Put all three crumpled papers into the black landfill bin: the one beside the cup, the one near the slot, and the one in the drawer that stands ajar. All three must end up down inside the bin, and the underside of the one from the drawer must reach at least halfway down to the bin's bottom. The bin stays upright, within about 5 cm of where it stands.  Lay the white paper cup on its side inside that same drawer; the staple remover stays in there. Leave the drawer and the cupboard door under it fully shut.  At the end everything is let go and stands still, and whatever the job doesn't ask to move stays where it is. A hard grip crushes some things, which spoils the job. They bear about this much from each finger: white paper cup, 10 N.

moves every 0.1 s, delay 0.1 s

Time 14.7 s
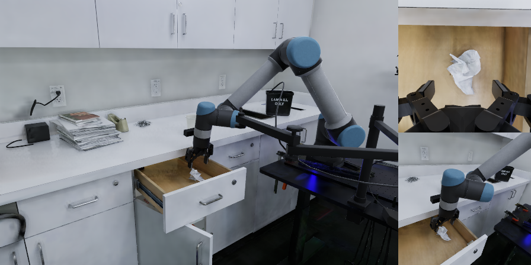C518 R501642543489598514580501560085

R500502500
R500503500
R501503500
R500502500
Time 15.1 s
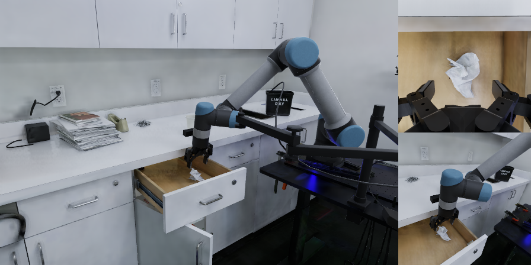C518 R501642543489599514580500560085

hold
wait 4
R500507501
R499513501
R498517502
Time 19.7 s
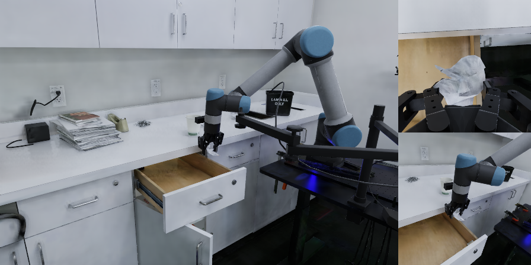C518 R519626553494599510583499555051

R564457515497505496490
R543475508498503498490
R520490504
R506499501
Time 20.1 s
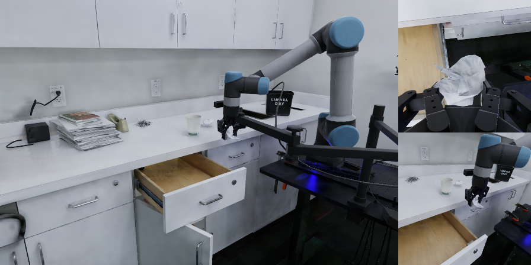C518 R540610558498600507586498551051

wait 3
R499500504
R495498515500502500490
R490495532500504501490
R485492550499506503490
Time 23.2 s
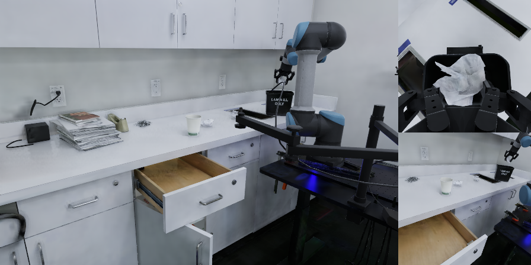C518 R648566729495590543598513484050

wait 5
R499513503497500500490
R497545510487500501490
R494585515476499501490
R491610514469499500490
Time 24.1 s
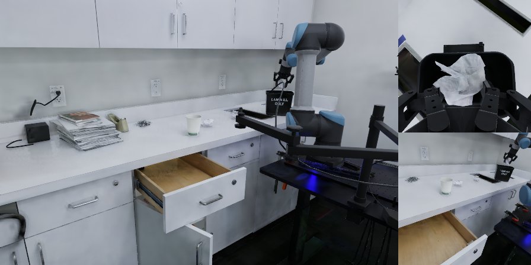C518 R647581732494595531598512483050

R490608506470498499490
R492578500478499499490
R495538498489499500490
R497510499497500500490
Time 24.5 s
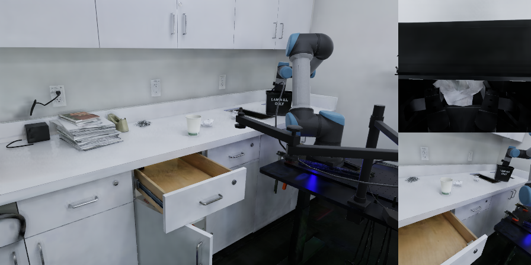C518 R645610734494600503598507482050

R498500499
hold
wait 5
R500499500500500500535
R500498500500500500535
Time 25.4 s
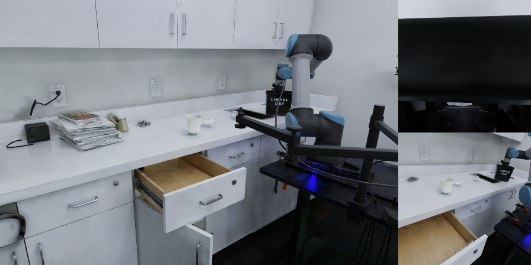C518 R645611734494600501598507482050

R500498500500500500535
R500498500500500500527
R500498501500500500515
hold
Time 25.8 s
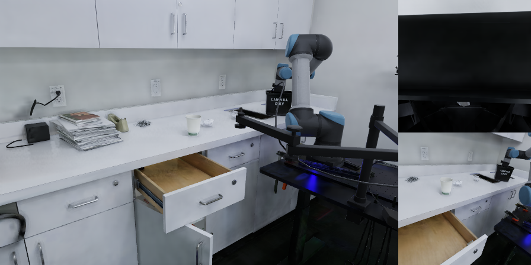C518 R644611733494600501598507482084

hold
hold
hold
R501482502503500500500
R503438507510500500500
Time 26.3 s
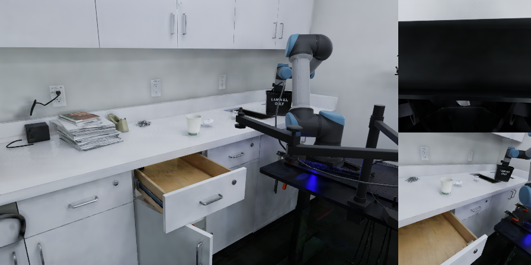C518 R645610734494600501598507482085

R505384507519501499500
R507349501524501499500
R505397496517501499500
R504411491514500500500
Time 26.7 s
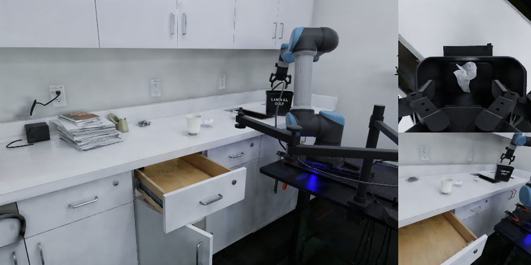C518 R646566734496596526598509483085

R503438490510500500500
R503448492508500500500
R502487497
hold
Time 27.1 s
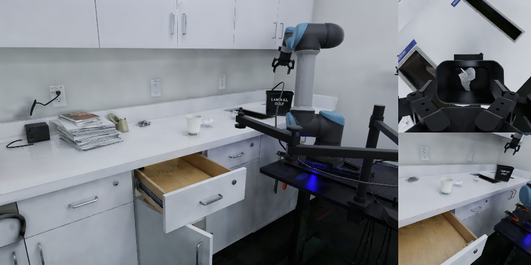C518 R646550732496594534598510484085

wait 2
R489508499499497499500
R456528494497489498500
R411555483495477496500
R374580466492466495500
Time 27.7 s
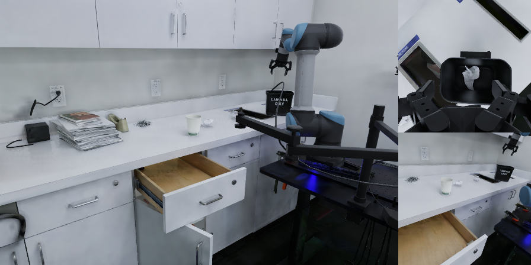C518 R637556731495595532599508492085

R410558472494476496500
R405564458494474495500
R398571441494470494500
R410563446494473495500
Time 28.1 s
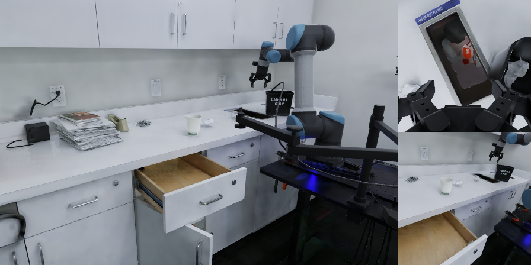C518 R593583716490598520595503532085

R427555444495476496500
R439549445496479496500
R439550442496478496500
R473524472498490498500
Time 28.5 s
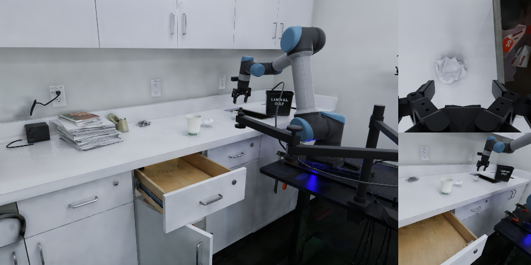C518 R567601696491599512582501558085

R494509492
R500504499
R500504499
R500503499
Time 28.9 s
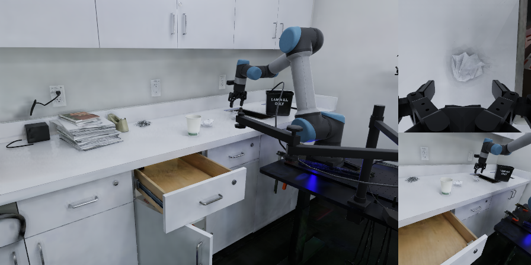C518 R565603695491599511580501560085

R500502500
hold
hold
hold
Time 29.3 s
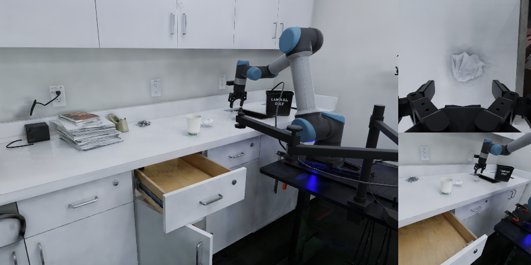C518 R565603695491599511580501560085

hold
R499501501500504500500
R499502502499508500500
R498503504499515501500
R498503505498519502500
R497503506499522503500
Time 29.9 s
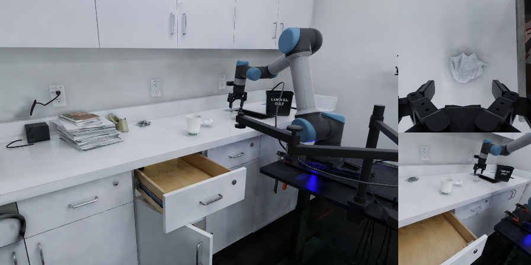C518 R565604695491599511587502550085

R497503507498522503500
R497504507498523502500
R498504507498523502500
R498504506498523502500
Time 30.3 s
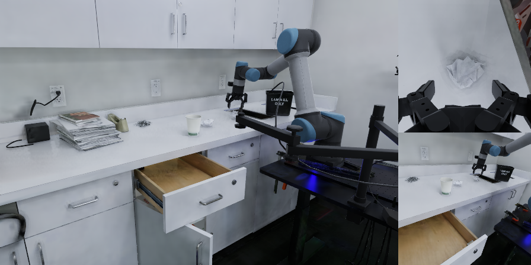C518 R564606698491599511598506520085

R498504506499523503500
R498506506498523503500
R498507506499522502500
R498510505499514501500
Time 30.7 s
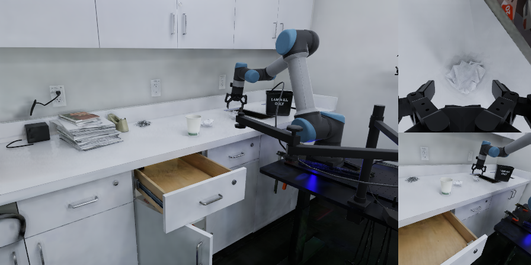C518 R563608699491599511599510491085

R498513505500506500500
R498515504
R499516503
R499514502
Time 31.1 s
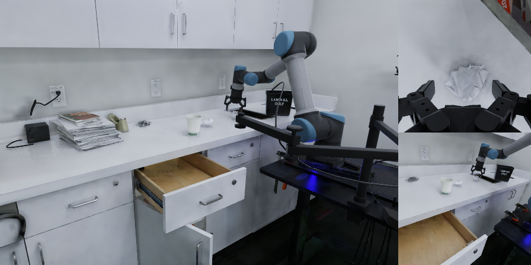C518 R563613701492599511599510486085

R499513502
R499512502
R499510502
R500507501500500500460
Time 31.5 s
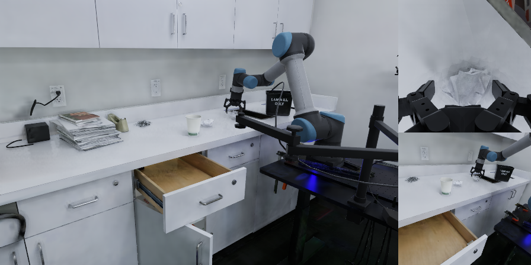C518 R562618702492599511599510486085

R500504500500500500460
R500503500500500500460
R500502500500500500460
R500502500500500500460
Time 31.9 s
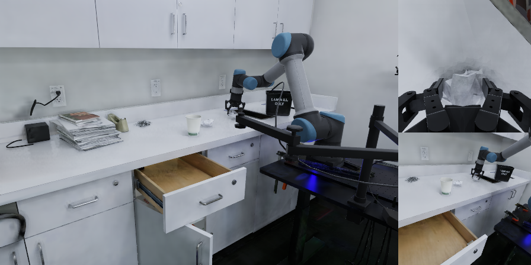C518 R562618702491599512599510486056

R500502500499500500460
R500496500499500500460
R501490499
R501485499500500500460
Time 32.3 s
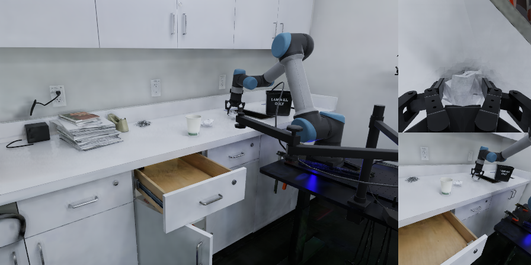C518 R562617702491599511599510486050

R500482500500501500460
R500481501501501500460
R500486502501500500460
R500492501
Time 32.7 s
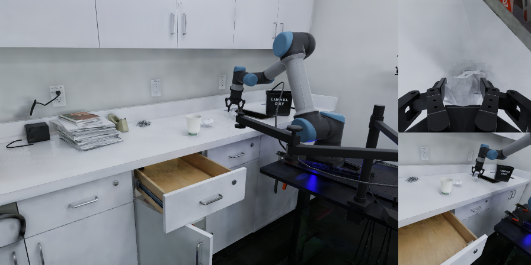C518 R562613701492599511598510486050

R499496501
R500496501
R500496501
R500497501
R500497501
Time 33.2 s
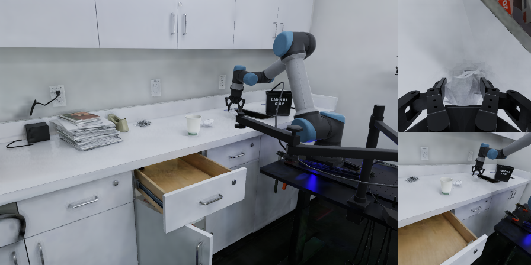C518 R562612702492599511599510486050

R500498500
hold
hold
hold
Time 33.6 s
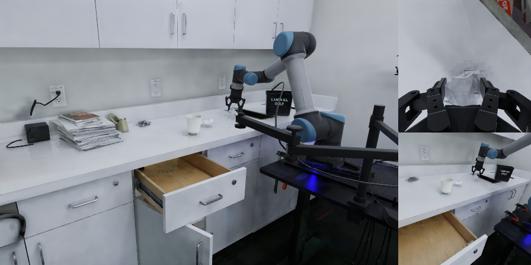C518 R562612702491599511599510486049

hold
R509492509
R535472531502501500490
R574445558504502500490
R613420574506502500490
R583442551504501500490
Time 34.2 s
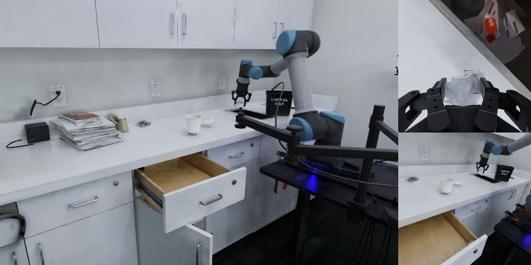C518 R580599714492599515598510485049

R596435544504501499490
R612427536504502498490
R599436531504502498490
R589444516504502498490
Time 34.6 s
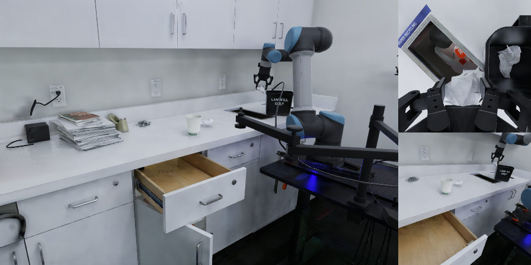C518 R624570731495598521598509483042

R580450508503501498460
R582449506503501498460
R536477501501500499460
R509495500
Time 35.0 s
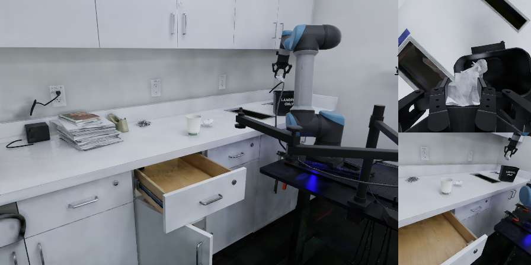C518 R646556732497597524598507483041

hold
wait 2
R512529503496498497490
R538593504487492491490
R560649497478487486490
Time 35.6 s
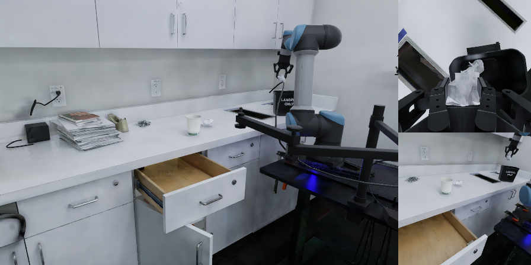C518 R649562732499598521599505484041

R545612495483490490490
R530575490487493494490
R511529495495497498490
R509524495496498499490
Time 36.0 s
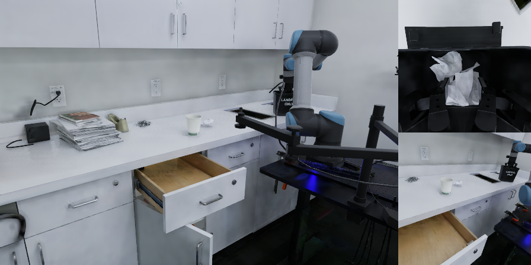C518 R664598730508600502600492496041

R501504500
R500503499
R500503499
R500503499
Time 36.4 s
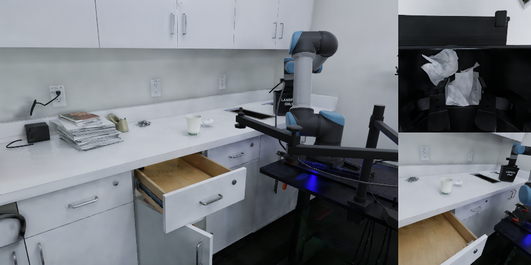C518 R665601729508600500600492497041

hold
hold
hold
R500500500500500500540
R500499500500500500540
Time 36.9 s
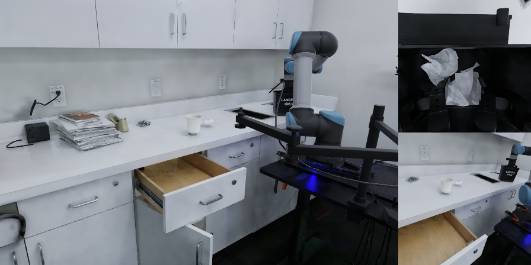C518 R665601729508600500600492497041

R500499500500500500540
R500499500500500500536
R500499500500500500523
R500499500500500500511
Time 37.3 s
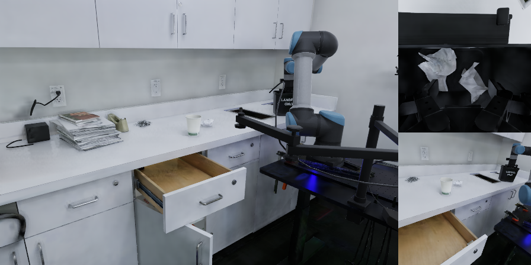C518 R665601729508600500600492497085

hold
hold
R488472504509500500500
R467421506525500500500
R457400503532500501500
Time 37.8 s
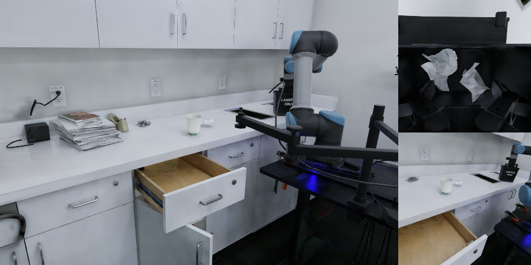C518 R661591731509599511600491496085

R471432499521500501500
R490479498507500500500
hold
hold
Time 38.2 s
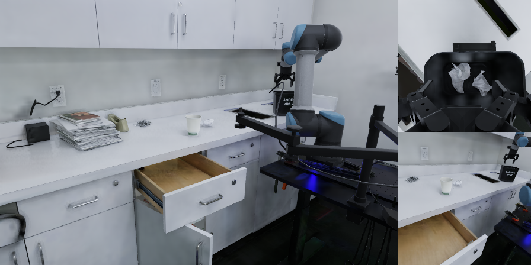C518 R654574731509595529600492495085

hold
hold
R493500498500500500490
R488502497500500500490
R484503496500500500491
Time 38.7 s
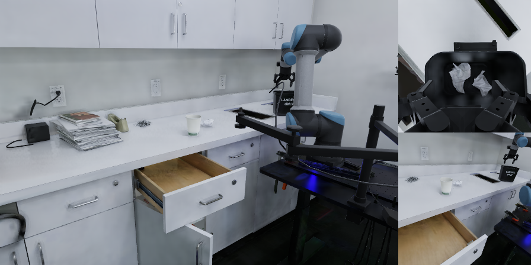C518 R653575731509595529600492495080

R484504497
R487503497
R488504498500500500483
R488506498500500500483
